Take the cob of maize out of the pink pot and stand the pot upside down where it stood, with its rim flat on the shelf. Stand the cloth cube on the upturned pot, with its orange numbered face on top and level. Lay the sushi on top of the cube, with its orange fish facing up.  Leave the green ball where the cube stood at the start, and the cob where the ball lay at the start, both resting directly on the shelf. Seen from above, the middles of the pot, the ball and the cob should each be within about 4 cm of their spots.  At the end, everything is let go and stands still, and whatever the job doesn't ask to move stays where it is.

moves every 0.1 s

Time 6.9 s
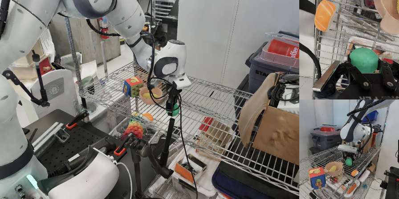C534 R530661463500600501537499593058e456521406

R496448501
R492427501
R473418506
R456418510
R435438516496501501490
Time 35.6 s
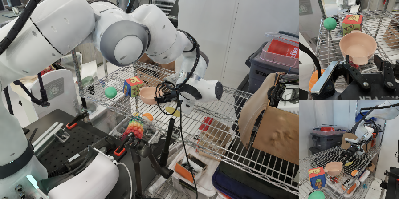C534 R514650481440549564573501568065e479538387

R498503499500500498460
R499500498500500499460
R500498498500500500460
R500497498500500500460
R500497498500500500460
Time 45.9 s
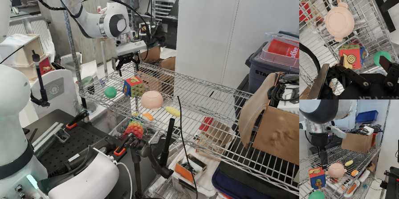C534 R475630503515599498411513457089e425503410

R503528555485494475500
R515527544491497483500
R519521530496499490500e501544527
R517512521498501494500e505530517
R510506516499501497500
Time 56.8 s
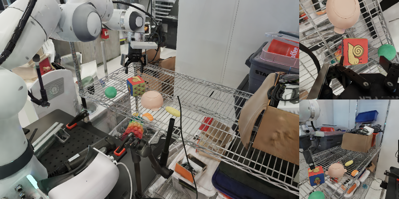C534 R481637517492597476413481455089e438543426

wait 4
R501500498
R501500498
R502500498
R502500498
R501500498
R501500498
hold
hold
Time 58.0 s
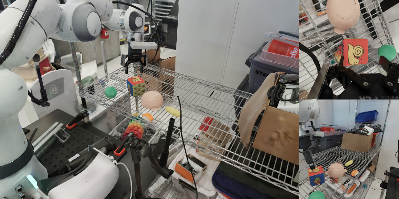C534 R481637516493597475413482454089e438543426

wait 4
R504505503502500499500
R509512505503500497500
R509520504503500497500
R508527502502500498500
R503528501
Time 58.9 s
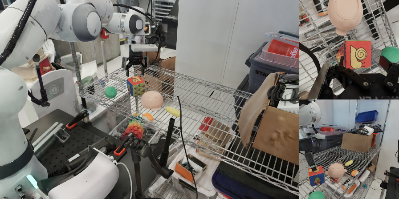C534 R482641515494597475413483454089e438543426

R500527500
R498524501503500498500
R497521501504500497500
R499519501505500494500
R501516500506500491500
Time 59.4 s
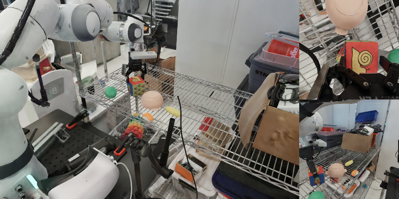C534 R482651515498598478413488453089e437543426

R502513500506500490500
R502511499507500490500
R501506498505501493500
R500501498503501496500
R500498499502501498500
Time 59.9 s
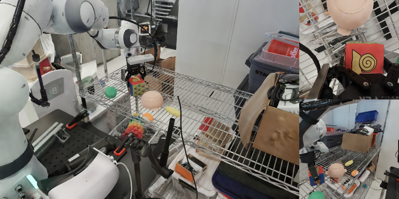C534 R483655514507598482412497452089e434538426

R501497501502501498500
R501498502502501498460
R500499503502501499460
R499500503502501499460
R500501502501501499460
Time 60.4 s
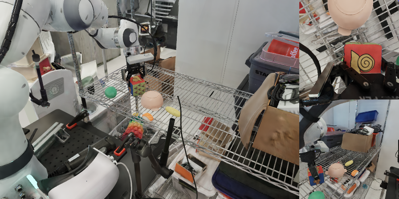C534 R483653515508598484412499452076e434536426

R500502501501501500460
R500501501500500500460
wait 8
R499487500
R499472499
R497447498504505503490
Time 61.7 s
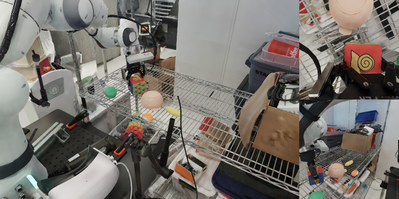C534 R484651516509599485412501453076e433533425

R495426494508509505490
R492411489513514510490
R489404485517518514490
R490405477523518518490
R491409470527517520490
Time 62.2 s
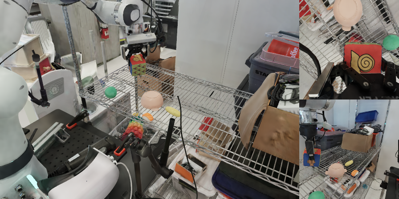C534 R485620517499600504405500469076e434512413

R500424452531514522490
R509436437534510522490
R518459425536506520490
R515477436528503513490
R517489438529502510490
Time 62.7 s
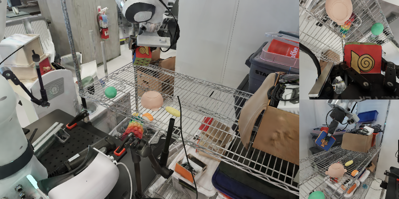C534 R493600497476587543404485477076e438491389

R508494459522501506490
R512509468527499506490
R511511479523499503490
R519522478530498505490
R516517486525498504490
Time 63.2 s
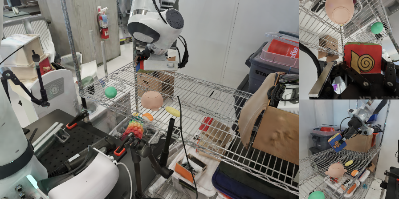C534 R497606483470569566405485473076e444490380

R519534499532497504490
R520549514538497504490e573556501
R518555524539497503490e579570504
R522558528537499502490
R525547528530501500490
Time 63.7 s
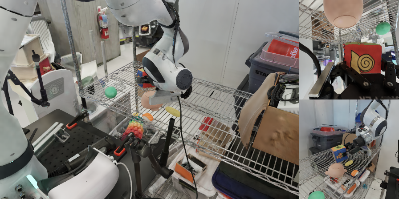C534 R499625482463540584407492463076e463504380

R525536527524502499490
R522522524517502498490
R519513521512502498490
R517506517509503498490
R516502514508503499490
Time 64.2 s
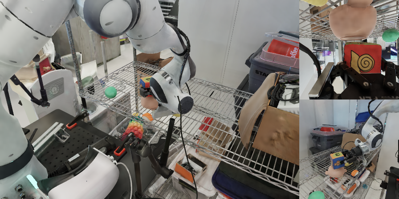C534 R501637486463530588408497462076e474520382

R514500511507503499490
R514500510507503499490
R513500509507503499490
R512499509507503499490
R512499508506503499490
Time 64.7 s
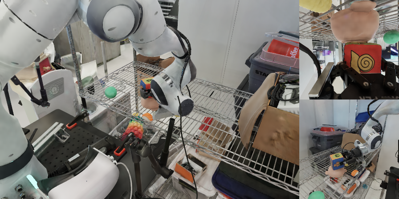C534 R502639486463529588408497462076e475522382

R512499508506503499490
R512498508506503499490
R512498508506503499490
R512497508506503499490
R511497507506503499490
R511497507506503499490
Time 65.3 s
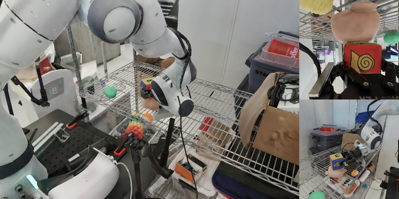C534 R502639487463529588407497462076e475523382

R511497507506503499490
R510497506505503499490
R508498504503502500490
R505498502
R502498501
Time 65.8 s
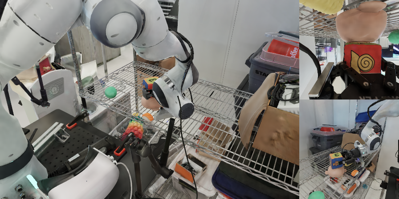C534 R505639488466525590406500465076e476525382

R500498500
R498498500
R498498500
R498499500
hold
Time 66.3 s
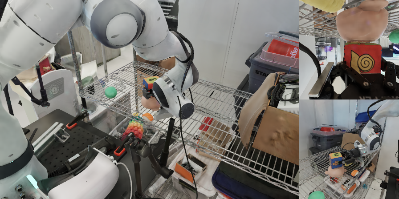C534 R505639489466525591407500465076e476525382

hold
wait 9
R499499499500500500514
R500499499500500500512
R500499499500500499512
R500499499500500499506
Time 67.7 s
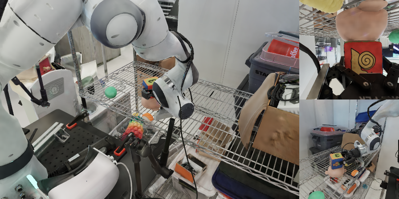C534 R505639488465525591407499464089e476525382

hold
hold
hold
hold
hold
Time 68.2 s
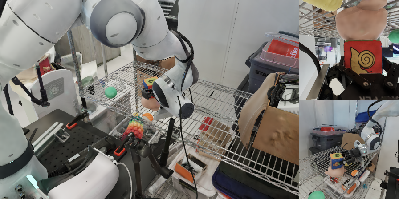C534 R505638488465525591407500464088e476524382

hold
hold
R506496485
R512491471
R517480457492499495500
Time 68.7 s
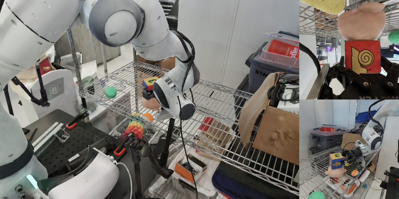C534 R507638485467526591406501466088e475522381

R517468449485498490500
R503475452472494483500
R489486459460493477500
R477500467452491474467
R472509472449490472467
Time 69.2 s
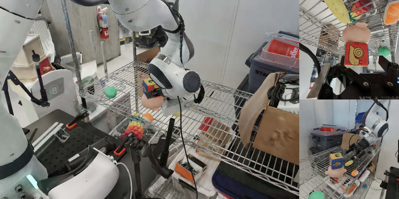C534 R510635468473564572409509458080e462504381

R474514473448489472470
R479518472449488473480
R485520471452489475490
R489523471454490476500
R493521475466493482500
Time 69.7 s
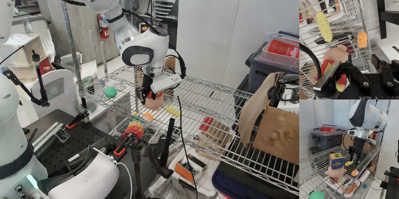C534 R499641457490598515421501439055e441496394

R497519480477496486500
R505515488488498491500
R512511492493500494500
R514507498496500495500
R513505502498500496500
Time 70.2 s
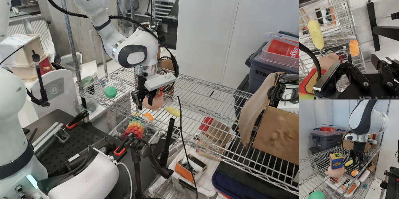C534 R497645452497600501422498437055e435496399

R510504506498500496500
R508504507498500496500
R508504507499500497500
R506504507
R505503505
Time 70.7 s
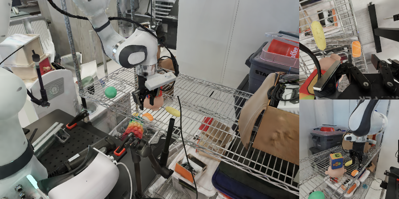C534 R499645453499600500422499437055e435497400

R504502503
R502500501
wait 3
R499499499
R499499499
R499499499
R498499499
R499499499
R499499499
R499499499
R499499499
R498499499
R499499499
R499499499
R499515499
R499531498500499500500
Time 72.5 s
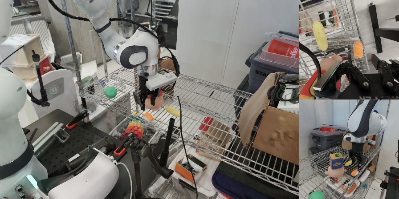C534 R500647453500600499422499437055e436499402

R499540499
R500545501
R501539503
R503530506
R504519509
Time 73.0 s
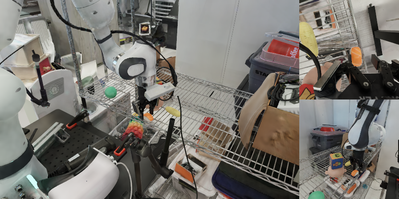C534 R498658451500600497423498437055e438504406

R505511510
R504507510
R504506509
R503507508502500501460
R502507507502500501460
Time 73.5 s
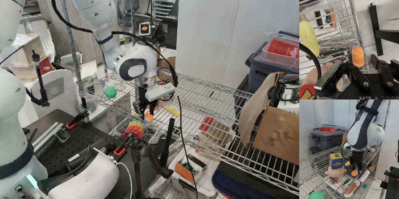C534 R499659452500600498423499437047e439505407

R502507506502500501460
R502506504501500500460
R501503502501500500468
R500503501500500500471
R500503500500500500471
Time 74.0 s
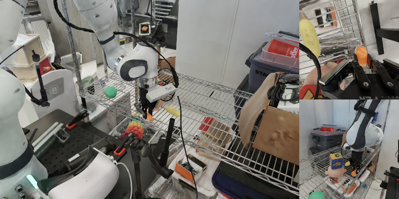C534 R499659453500600500423499437029e440506406

R500503500500500500471
R500503500
R500503500
R500503500
R500503500
R500503500
R500503500
R500503500
R500503500
R500503500
R500503500
R500503500
R500503500
R499488499
R499472500
R499446499
R498421498
R495401498
R490392498
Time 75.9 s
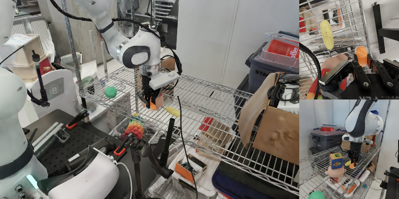C534 R503643458502600502423502436029e436499402

R489400512497501502490
R490413526497501502490
R496442547496502501490
R504467562495502500490
R509491561494502500490e511530534
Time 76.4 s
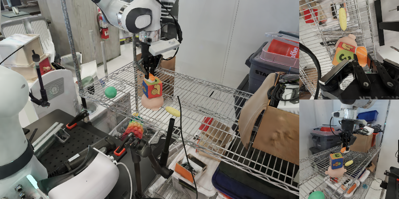C534 R502616475499600505424503435029e430492396

R512507558494502499490e516539539
R512520538493502499490
R512525519493503499490
R511521504494503499490
R508513497495503500490
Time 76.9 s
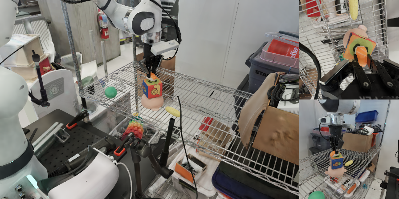C534 R504625489499600502424501435029e434503407

R505504495496503500490
R503499495497502499490
R501496495497502499490
R501496495497502499490
R501495495497502499490
R501495495497502499490
R501495495497502499490
R501495495497502499490
R501495494497502499490
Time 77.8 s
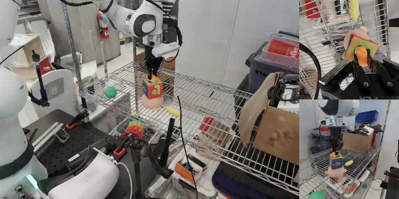C534 R505626489500600501423501436029e435505408

R500496494497501500490
R499496495
R499497496
R499497497
R499498498
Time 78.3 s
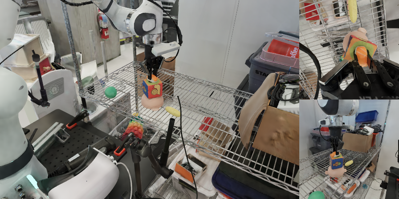C534 R505626488500600499423499436029e436505408

R499498499
R499498499
R499498499
R500498499
R500498499
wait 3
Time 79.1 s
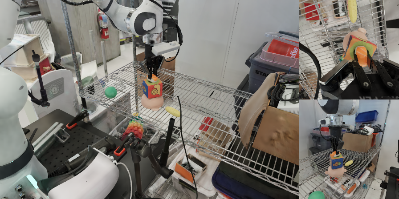C534 R505625488500600499423499436029e436505408

hold
hold
R499501499500500500526
R499501499500500500527
R499501499500500500527
R499501499500500500519
